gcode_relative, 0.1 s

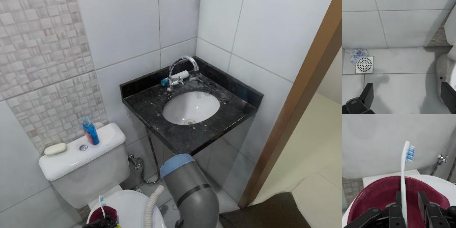R 420 -1 -365, 80 -38 -47, -32 -93 19, 24. L 371 363 -70, 47 1 -88, 2 -100 0, 87. Camera -118 1 701, 60 -43 -68, -58 -81 1

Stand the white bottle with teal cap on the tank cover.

T1 G91 G1 X-0.2 Y-0.3 Z2.8 A0.0 B0.0 C0.0 S23.9
